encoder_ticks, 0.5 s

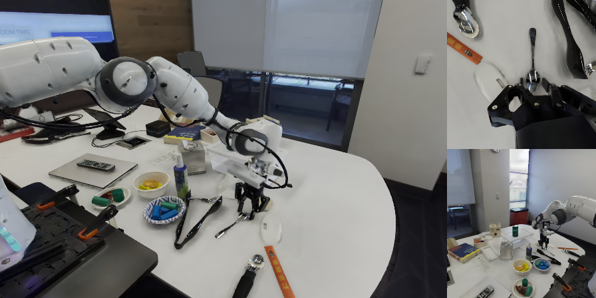R joints -18 81 -21 -54 20 113 -24, 563 -339 14, -32 10 -94, 23 97 2, 54. Camera -72 -651 614, 76 48 -43, 53 -85 -2
1849,2971,1804,1429,2278,3334,1776,54

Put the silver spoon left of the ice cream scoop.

1849,2971,1806,1430,2278,3329,1777,14
